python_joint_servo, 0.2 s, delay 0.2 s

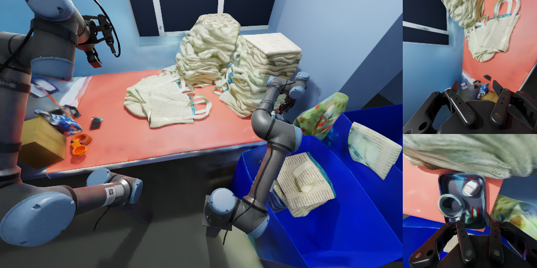R joints -110 -151 -27 -93 90 -57, 764 -726 124, -1 1 -100, 59 -81 -1, 54. L joints -94 -62 -79 -85 118 63, 336 274 694, 64 42 -64, -54 -35 -76, 87. Camera -233 -245 980, 62 10 -78, 16 -99 0
right.servo_j([-1.921, -2.639, -0.466, -1.615, 1.578, -0.994])
right.gripper.move(0.054)
left.servo_j([-1.641, -1.080, -1.382, -1.491, 2.053, 1.106])
left.gripper.move(0.087)

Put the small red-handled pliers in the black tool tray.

right.servo_j([-1.925, -2.531, -0.586, -1.603, 1.578, -0.998])
right.gripper.move(0.088)
left.gripper.move(0.088)
